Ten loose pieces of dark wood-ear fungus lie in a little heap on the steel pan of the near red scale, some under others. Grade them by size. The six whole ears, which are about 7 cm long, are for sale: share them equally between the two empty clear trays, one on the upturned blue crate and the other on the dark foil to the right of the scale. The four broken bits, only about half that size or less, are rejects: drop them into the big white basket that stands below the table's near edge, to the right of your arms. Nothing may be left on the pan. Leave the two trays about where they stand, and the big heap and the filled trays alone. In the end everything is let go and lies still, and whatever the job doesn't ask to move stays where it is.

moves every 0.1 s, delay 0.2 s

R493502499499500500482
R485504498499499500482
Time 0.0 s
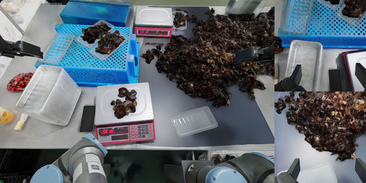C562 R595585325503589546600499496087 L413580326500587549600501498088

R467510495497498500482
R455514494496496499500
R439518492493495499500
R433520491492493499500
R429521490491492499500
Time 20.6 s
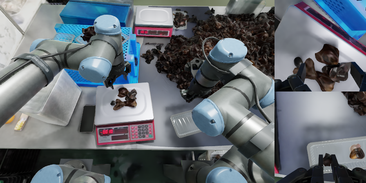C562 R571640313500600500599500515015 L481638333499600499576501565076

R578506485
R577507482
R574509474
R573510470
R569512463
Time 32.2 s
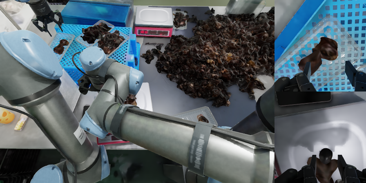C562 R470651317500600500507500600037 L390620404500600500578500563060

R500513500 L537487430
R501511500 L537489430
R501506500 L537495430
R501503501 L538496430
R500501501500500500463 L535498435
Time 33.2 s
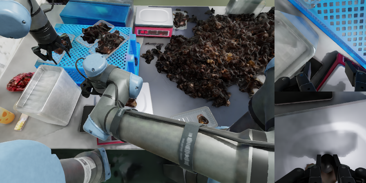C562 R470657317500600500506500600021 L418613349500600500578500563060

R500489500500500500479
R499484501
R499471500
R500462500
R499462500
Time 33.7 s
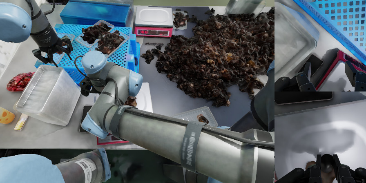C562 R470652317500600499507501600021 L419613347500600500578500563060

R500470500
R499484500
R500491500
hold
hold
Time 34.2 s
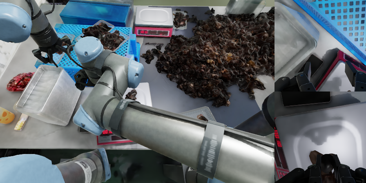C562 R470641317500600499507501600021 L419613347500600500578500563060

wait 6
R509500500
R518500501
R541500501 L507503497500499500515
R555500502 L513505493500497500515
R572499502 L530512484500492500513
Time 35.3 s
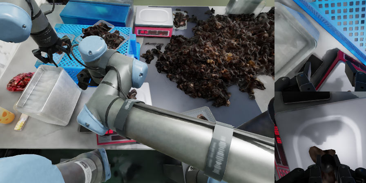C562 R475640317500600500506500600021 L419613347500600500578500563061

R577499502 L541517478500488500500
R581499502 L555524471500481500500
R581500502 L559525468500476500500
R581500502 L562527466500472500500
R582500502 L562526466500471500500
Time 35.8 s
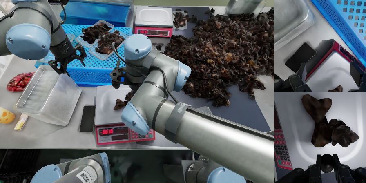C562 R510639318500600500507500600021 L438621337500600500562500579074

R582499502 L562527467500472500500
R581499502 L563527466500473500500
R581500499 L558525469500478499500
R581501497 L553523471500481499500
R581502494 L538516480500488500500
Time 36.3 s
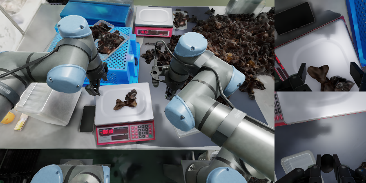C562 R546639319500600500507500600021 L466633321500600500523500597074

R581503492 L528512485500492500500
R580505488 L512505494
R580506485 L506503497
R578507480
R577508476
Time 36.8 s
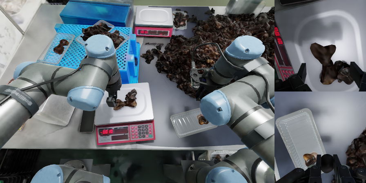C562 R583640315499600500507500600021 L478638315500600500511500599074

R575509470
R574510467
R570512461
R568514458
R564516452
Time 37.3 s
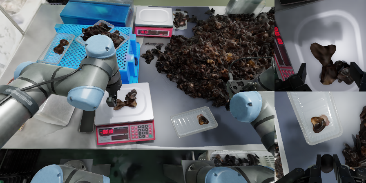C562 R616643302499600500507500600021 L478638315500600500511500599074

R562516449
R558520445
R556522445
R552527444
R550530443
